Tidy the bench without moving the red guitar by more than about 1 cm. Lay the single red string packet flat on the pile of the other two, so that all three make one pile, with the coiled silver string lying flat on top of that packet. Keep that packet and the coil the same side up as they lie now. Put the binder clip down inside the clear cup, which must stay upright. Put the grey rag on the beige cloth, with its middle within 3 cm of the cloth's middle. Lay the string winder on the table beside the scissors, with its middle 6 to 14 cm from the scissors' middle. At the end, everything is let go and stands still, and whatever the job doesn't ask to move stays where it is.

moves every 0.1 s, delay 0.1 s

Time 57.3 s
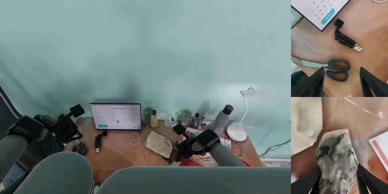C546 R544680332482595525582500557046e583606251 L423647334531591529567500426051e415583233

R501500499500500500490
R500499500500500500495
R500499500500500500495
R500490499500500500495
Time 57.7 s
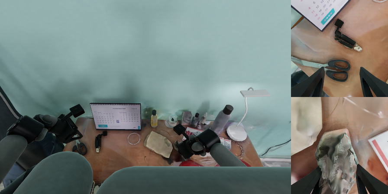C546 R544680332482595525582500557044e584606251 L423647334531591529567500426051e415583233

R500481500500500500505
R500476500
R502478501
R502486501
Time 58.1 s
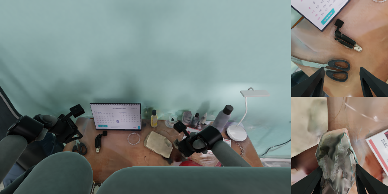C546 R543674331482595525582501557042e585605251 L423647334531591529567500426051e415583233

R501495500
R502499500
hold
R501498501
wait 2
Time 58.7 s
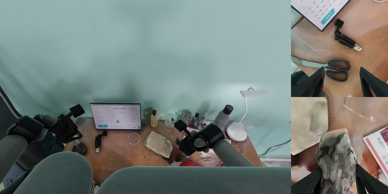C546 R543672331482595525582501557042e586605251 L423647334531591529567500426051e415583233

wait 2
R488499504500496500500
R475499507500492500500
R465498510500489501500
R464497513501489501500
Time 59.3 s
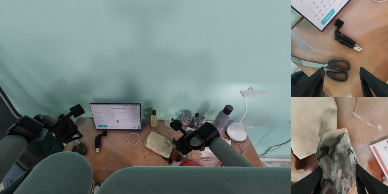C546 R538672332480595523578501563042e585604255 L423647334531591529567500426051e415583233

R470496513501491500500
R468496513501490500500
R467497512501490500500
R474497509501492501500
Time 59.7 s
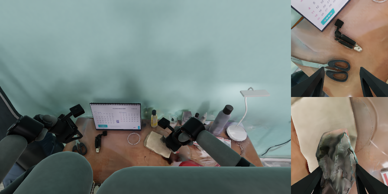C546 R525672336478595520569500573042e582603264 L423647334531591529567500426051e415583233

R478497509501494501500
R481499507500494500500
R479498505500494501500e494493517
R483500505501495501500
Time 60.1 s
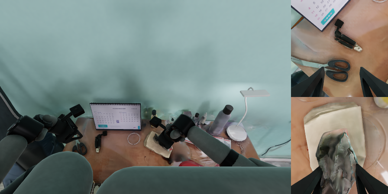C546 R517672338476595518562501578042e578602271 L423647334531591529567500426051e415583233

R490504505501496500500
R492506502500496500500
R493502501
R495502501
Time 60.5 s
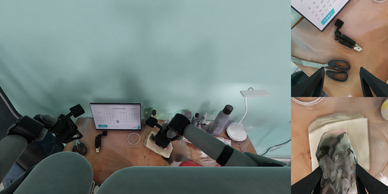C546 R514673340475595517559501581042e577600275 L423647334531591529567500426051e415583233

R496505500
R497508499
R497507498
R496504498500499501520
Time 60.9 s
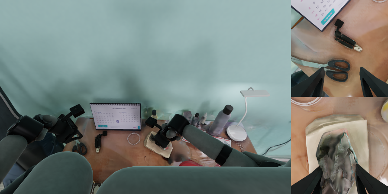C546 R514675341475595518559500581042e576600275 L423647334531591529567500426051e415583233

R497501499500499501520
R497501498500499500514
R497501498
R497501498
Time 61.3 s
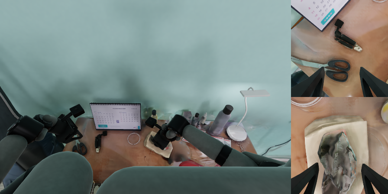C546 R514675341475595518558500581061e576600275 L423647334531591529567500426051e415583233

R497501498
R498500498
R498500498
hold
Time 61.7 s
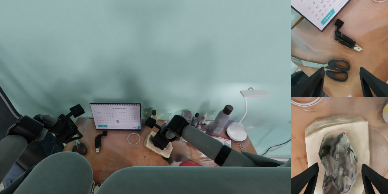C546 R513676341475595518558500581061e576600275 L423647334531591529567500426051e415583233

hold
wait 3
R501488500
R501477499
R507477496
